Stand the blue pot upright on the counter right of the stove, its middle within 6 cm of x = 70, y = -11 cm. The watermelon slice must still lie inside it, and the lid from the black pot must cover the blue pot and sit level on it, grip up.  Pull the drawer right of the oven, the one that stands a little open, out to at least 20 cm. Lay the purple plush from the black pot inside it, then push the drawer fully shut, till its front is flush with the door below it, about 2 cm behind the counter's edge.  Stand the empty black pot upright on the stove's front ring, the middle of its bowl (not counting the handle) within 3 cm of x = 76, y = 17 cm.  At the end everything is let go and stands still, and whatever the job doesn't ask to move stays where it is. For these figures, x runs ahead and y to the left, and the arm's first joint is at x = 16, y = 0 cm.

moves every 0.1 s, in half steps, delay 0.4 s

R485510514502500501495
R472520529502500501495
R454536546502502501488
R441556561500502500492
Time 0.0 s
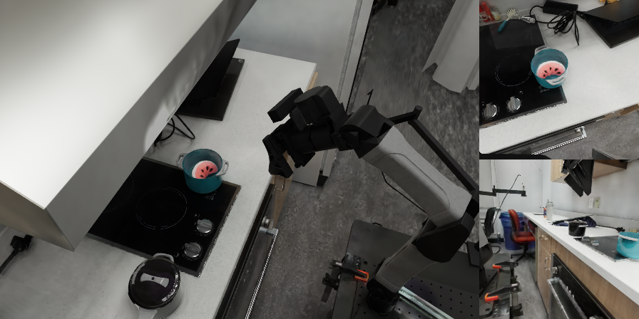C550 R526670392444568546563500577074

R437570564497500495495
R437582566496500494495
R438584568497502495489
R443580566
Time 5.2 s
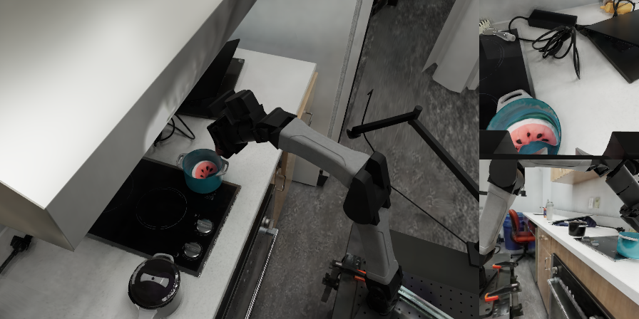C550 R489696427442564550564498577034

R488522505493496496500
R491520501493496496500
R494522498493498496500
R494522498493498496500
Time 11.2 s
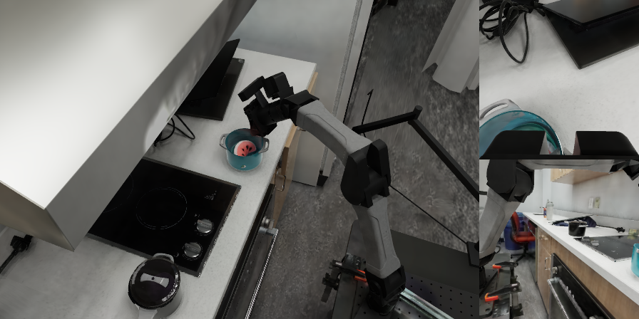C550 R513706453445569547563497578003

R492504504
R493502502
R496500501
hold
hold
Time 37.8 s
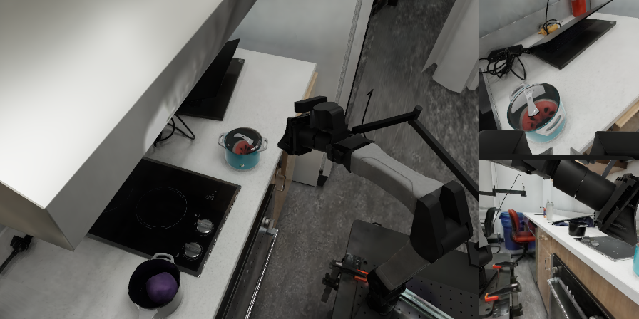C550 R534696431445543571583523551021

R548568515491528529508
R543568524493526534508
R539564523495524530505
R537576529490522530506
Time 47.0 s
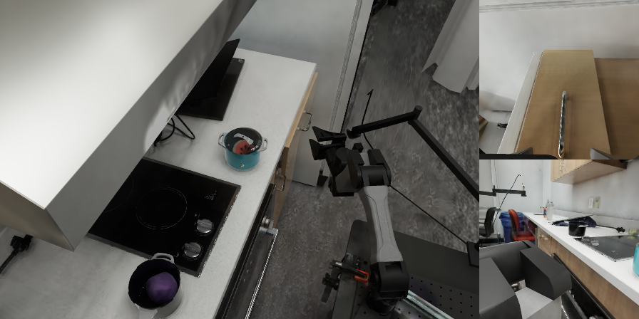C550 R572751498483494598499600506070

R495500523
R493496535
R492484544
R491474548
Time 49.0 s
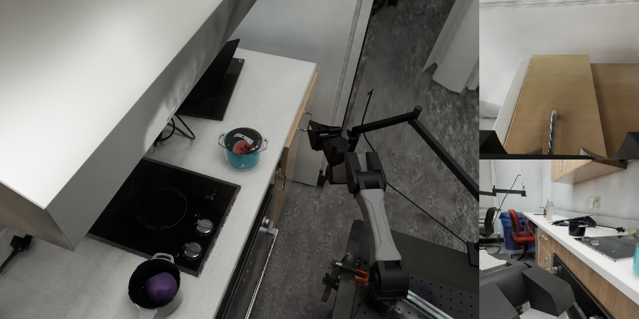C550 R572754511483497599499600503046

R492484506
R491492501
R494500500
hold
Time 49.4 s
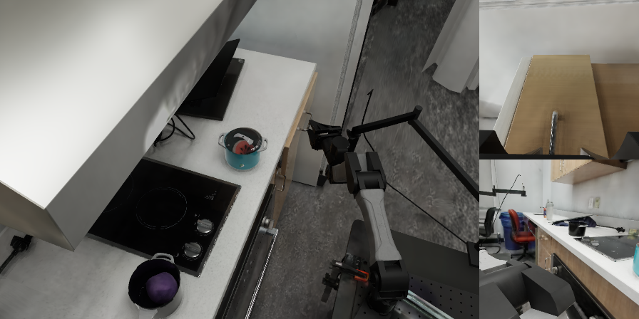C550 R572753512483496599499600504046

hold
R506500502
R506496502
R504496501
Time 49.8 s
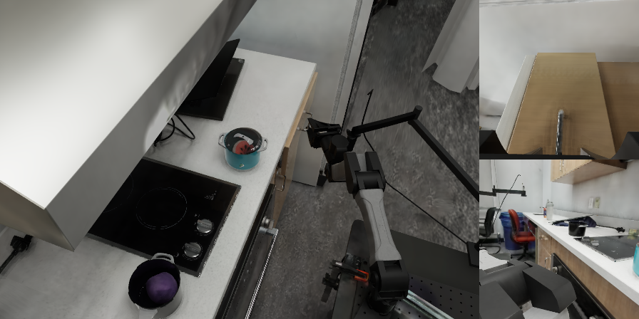C550 R570752513483495598499600505046

R504496501
R504496501
R502496501
R502496501
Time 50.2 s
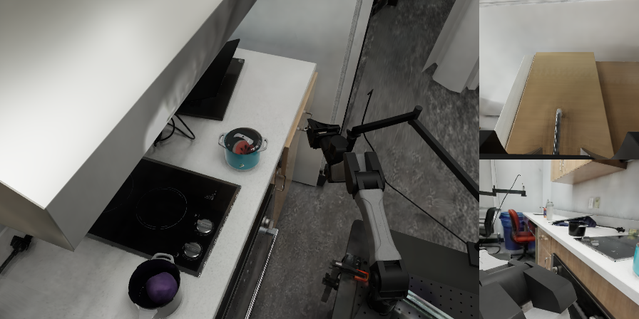C550 R570752512483495598499600505046

R502496501
R502496501
R502496501
hold
R502496501
hold
R500498500500500500460
R500496500500500500460
R500498500500500500468
R500508500496500499489
R500510500496500499492
R500510500496500499492
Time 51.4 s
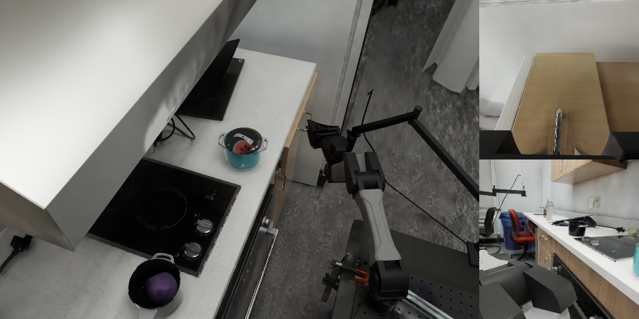C550 R570751513483494598499600506021

R500510500496500499492
R526510490
R550510481
R573510469
R600508459
R600508457
R605506456
R603506455
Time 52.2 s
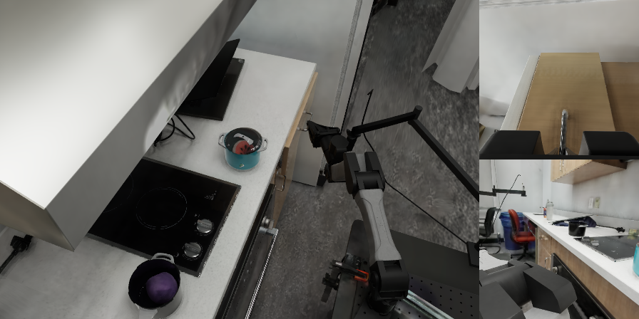C550 R571750512483493598498600507008

R591506460
R595504459
R602504457
R595504459
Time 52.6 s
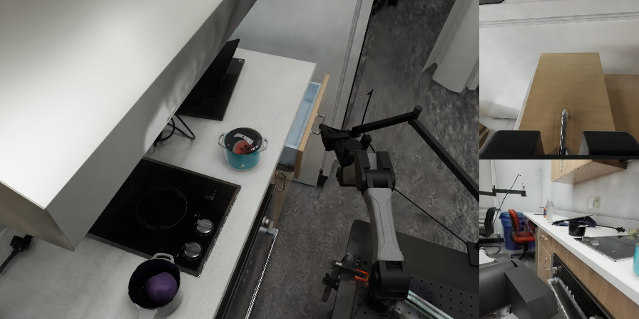C550 R583750508483492598498600508008

R598502458
R595502459
R588502461494502498493
R578502466494504498492
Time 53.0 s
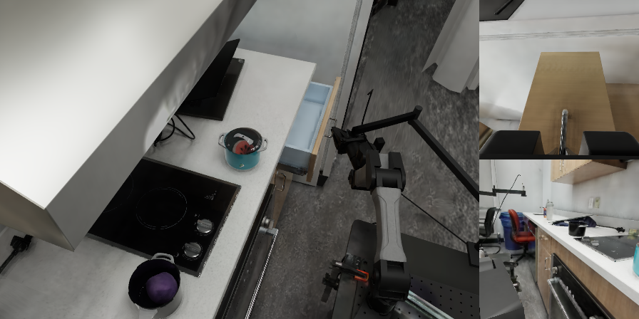C550 R594750503482492598498600508008

R569500470494504498492
R561500473496504499492
R554500475496504499493
R550500476496504499493
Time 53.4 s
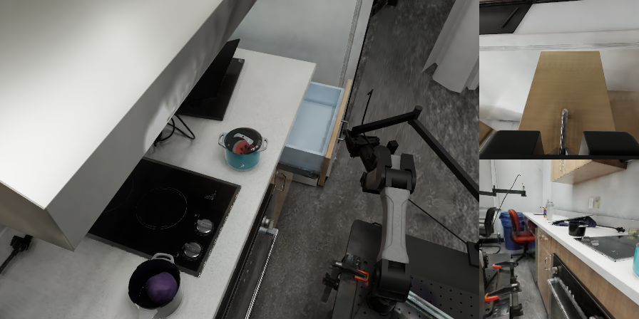C550 R604750500481492598498600508008

R549500478496504501493
R552500477496504501493
R552500477496504499493
R552498477496504499493
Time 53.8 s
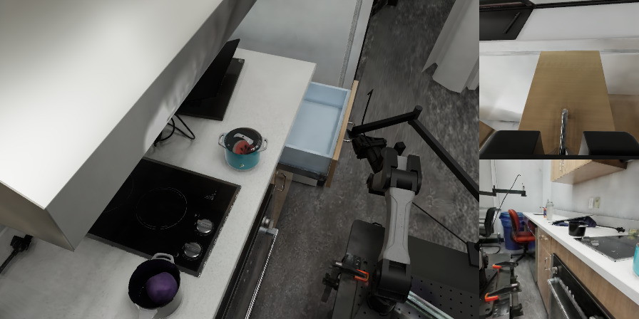C550 R609750498481492598498600507008

R547500479496506499493
R540498481496506499493
R535498484496506499493
R535498484496506499493
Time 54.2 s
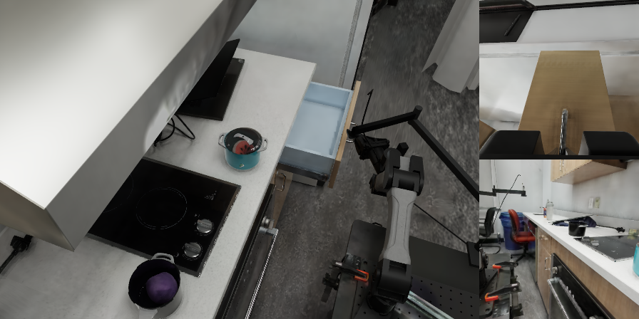C550 R612750497481492598498600507008

R535498484496506499493
R533498483496506499493
R530498485496504499493
R523498488
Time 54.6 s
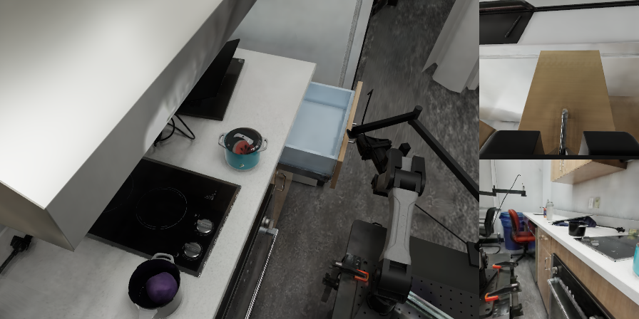C550 R613750496481492598498600507008

R518498489
R513498492
R509498492
R508498494
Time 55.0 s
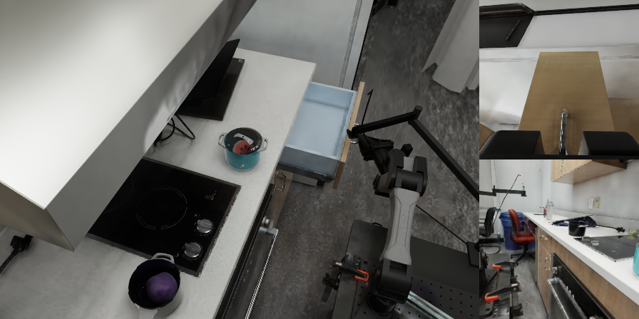C550 R615750495482493598498600506007

R506498496
R504498495
R503498497
R503498497
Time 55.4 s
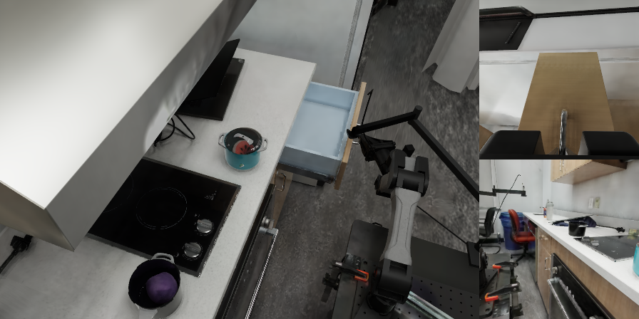C550 R616751495483494598498600506007

R501498496
hold
R501498496501500498529
R501498498501500498529
R498496499501500498525
R488486505
R477484507504494501500
R479484508504494501500
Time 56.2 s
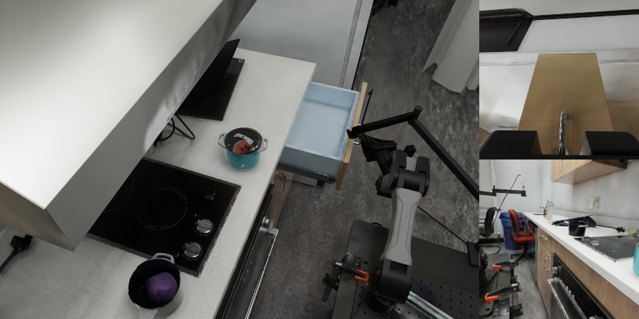C550 R618751494484495599498600504021

R483484507504496501500
R483484507
R490488478
R502490448
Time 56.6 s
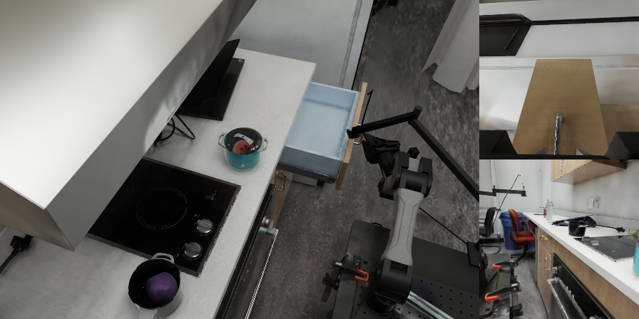C550 R621752493486496599499600504036

R503496419498498493500
R498494407494498486500
R506488416496498480500
R501492418493498470500
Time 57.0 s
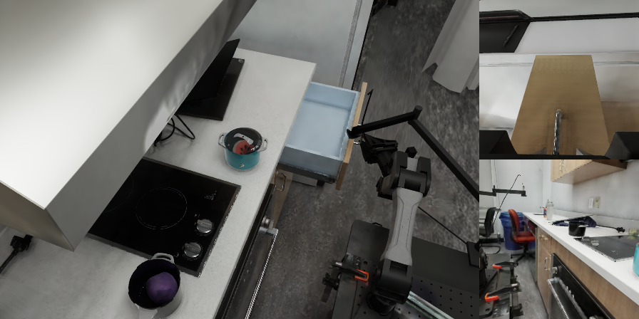C550 R618753492484497599499600503036

R492498420489496463500
R489502436490496467500
R489510436484496465500
R487526429476496463500
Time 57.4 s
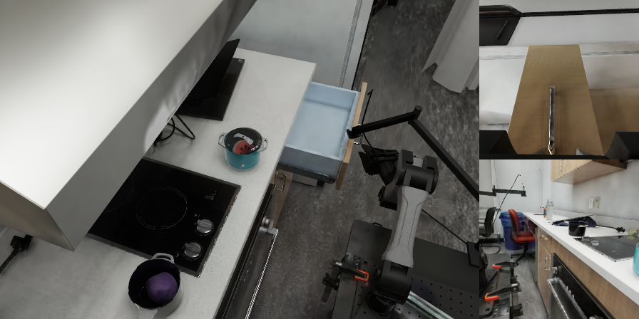C550 R616754479483506598501600495036

R490536434474498471500
R489540431472498468500
R486544426469500465500
R490544432471502472500
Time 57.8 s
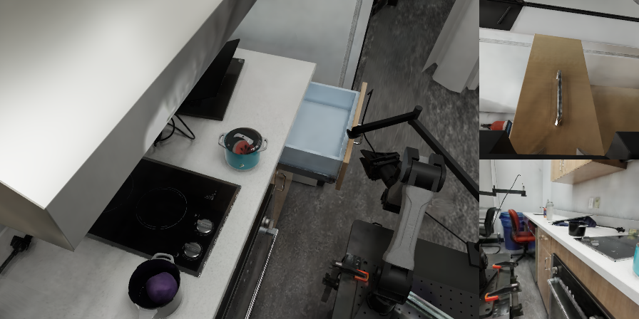C550 R612751469482513598518598490036

R489532431473500466500
R483524429472498462500
R483524436474500469500
R478500436478494464500
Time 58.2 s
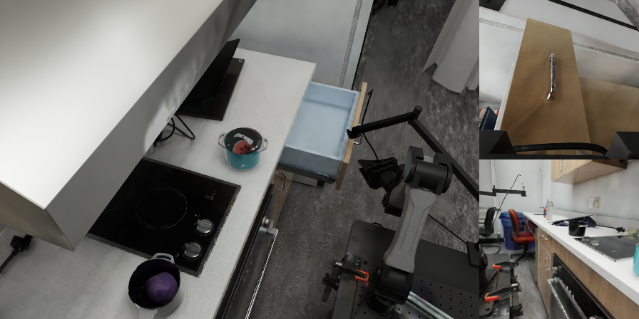C550 R609753458482526595532593481036

R478484432480492458500
R469462421480486452500
R464446423483482448500
R464448423481480450500
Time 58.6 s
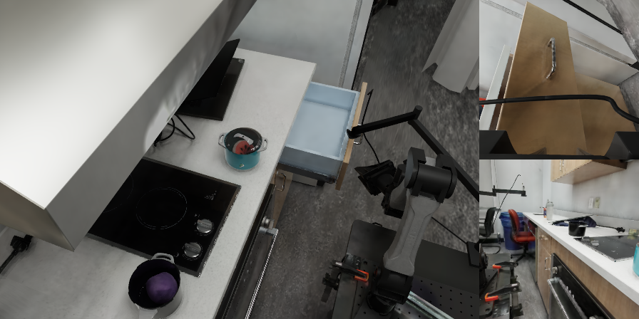C550 R605750449484536592547585475036

R461466412476482450500
R456486402469480452500
R450494400467478454500
R445498398466474455507
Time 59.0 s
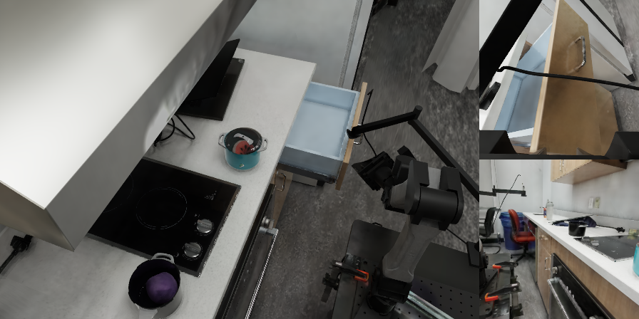C550 R598734441484537592567572483036

R443492404468472456507
R449486418475472460511
R456488429478476464505
R464498436479480468500
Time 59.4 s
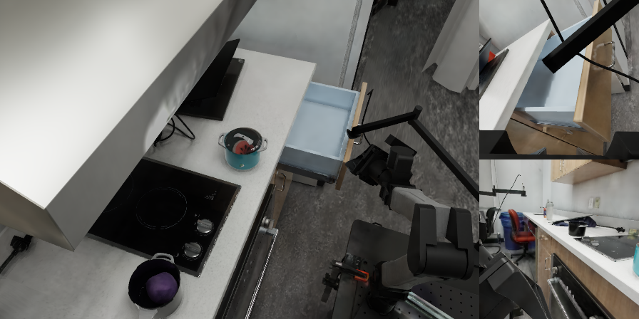C550 R587720430480542589584554493037

R463498438478480470505
R465492440483480469505
R465484447486480470500
R465480447488480471506
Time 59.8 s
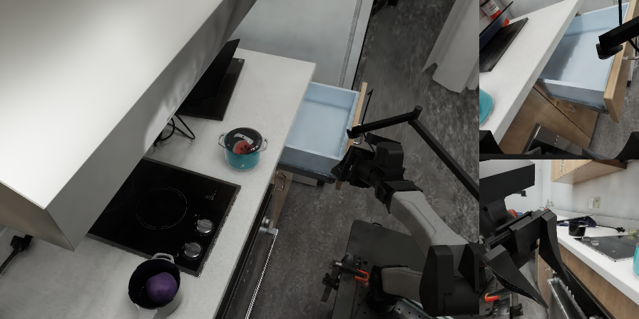C550 R575713418471549582591540508050

R466478449488480471506
R466480449488480471500
R466480449491482470504
R463484450491482470500
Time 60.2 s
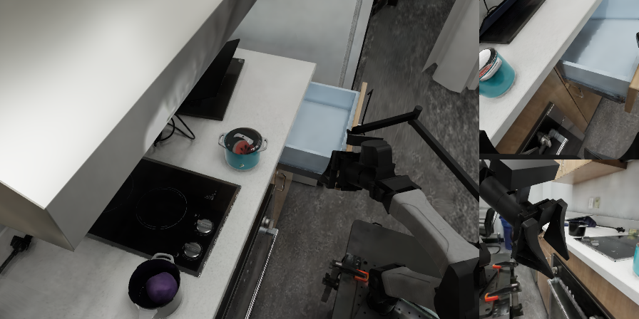C550 R564708409465556575593530521055

R462488450491482470500
R482500471492490474500
R479506472492492474500
R472506468492490474500
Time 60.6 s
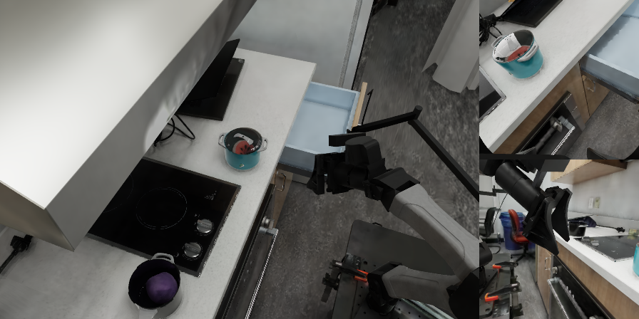C550 R554702400458560568591522536063

R455496458493484475500
R467496473494492479500
R468498475496494480507
R463502471496494480507
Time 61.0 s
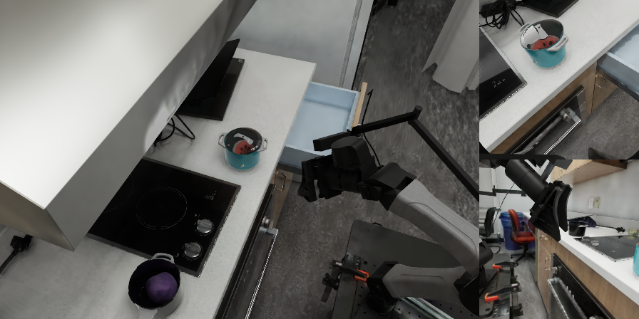C550 R547698392455564562587515547065

R448500460496488480500
R462502475495494482500
R463504478497494482500
R458506474497494482500
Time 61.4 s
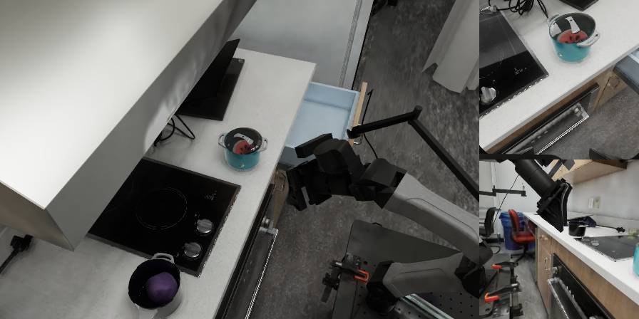C550 R538695384452568556581510558070

R441504460499488483500
R454506473499492485500
R455508475500494485500
R452508474500492485500
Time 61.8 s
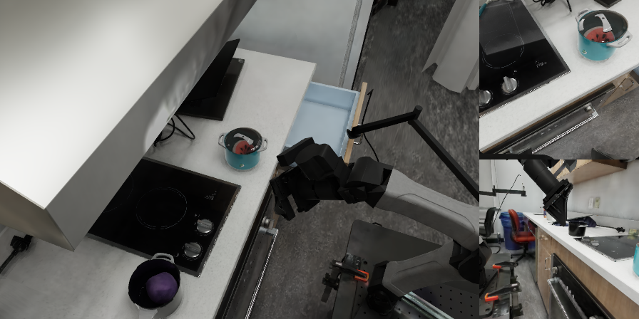C550 R530692377450570550575507566072

R437508461500488485500
R450510473500492487500
R449512475502494488500
R448512473502492488500
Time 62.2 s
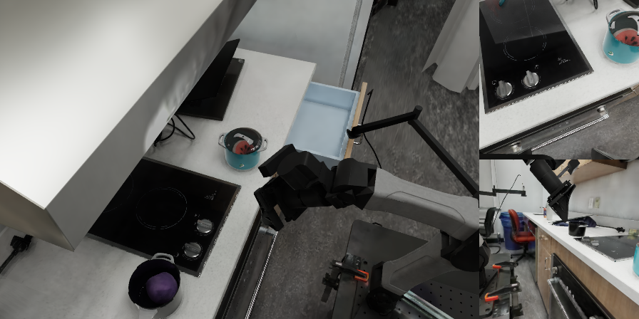C550 R521691370447572544568505573072

R431512459502486488500
R446516472501492490500
R446518472502492488500
R443516469502490488500
